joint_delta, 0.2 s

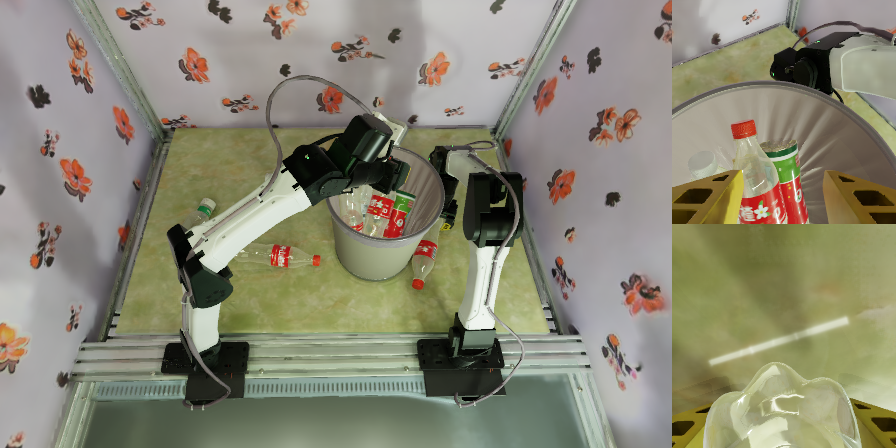R joints 1 125 91 -67 -3 21, 364 -288 21, -18 6 -98, -34 -94 1, 56. L joints -58 110 123 -49 -9 -17, 311 -124 347, 56 -58 -59, -64 -76 15, 42. Camera -180 -1 942, 51 -1 -86, -2 -100 0

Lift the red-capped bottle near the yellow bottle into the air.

R486453514482513480494 L524439505416507556501
